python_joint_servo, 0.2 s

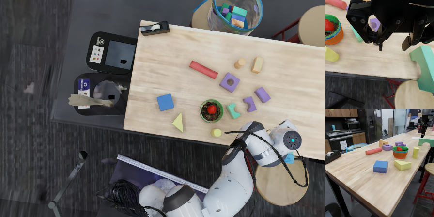R joints -15 1 -23 -126 -2 132 -52, 435 -345 124, 3 -7 -100, 26 -96 8, 56. Camera 312 121 1412, 7 3 -100, 33 -94 0
arm.servo_j([-0.259, 0.018, -0.402, -2.191, -0.028, 2.298, -0.911])
arm.gripper.move(0.056)

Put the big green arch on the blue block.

arm.servo_j([-0.364, 0.242, -0.441, -1.905, 0.129, 2.155, -1.210])
arm.gripper.move(0.063)
